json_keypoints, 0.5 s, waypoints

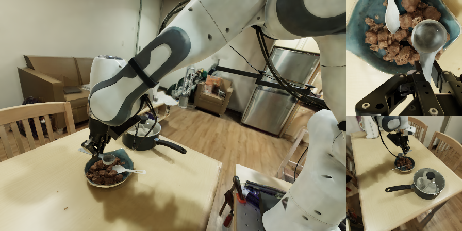R 656 68 112, 10 0 -99, -7 100 0, 19. Camera 314 417 511, 25 -88 -40, -92 -35 20
{"arm": {"points": [643.8, 67.4, 231.3, 657.8, 48.5, 112.0, 654.9, 87.3, 111.9]}}

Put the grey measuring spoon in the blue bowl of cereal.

{"arm": {"points": [611.9, 52.8, 196.6, 627.9, 41.3, 77.8, 628.8, 61.4, 77.7]}}
